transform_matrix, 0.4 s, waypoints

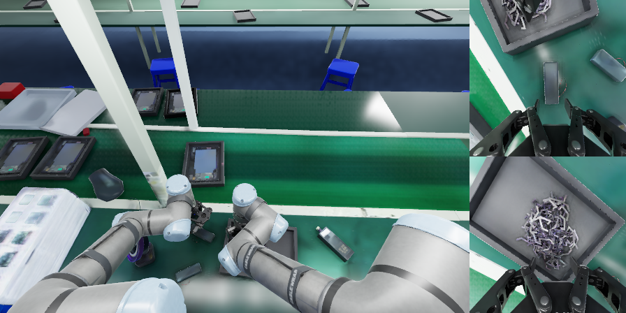R 429 -2 40, 0 0 -100, -52 85 0, 78. L 449 210 52, 0 0 -100, -89 45 0, 59. Camera 64 0 965, 64 4 -76, 4 -100 -2
right matrix: -0.855 -0.519 -0.001 0.429 -0.519 0.855 0.004 -0.002 -0.001 0.003 -1.000 0.040; gripper: 0.078
left matrix: -0.446 -0.895 -0.002 0.449 -0.895 0.446 0.002 0.210 -0.001 0.003 -1.000 0.052; gripper: 0.059

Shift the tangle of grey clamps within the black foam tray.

right matrix: -0.855 -0.518 0.000 0.424 -0.518 0.855 0.004 0.000 -0.002 0.003 -1.000 0.018; gripper: 0.077
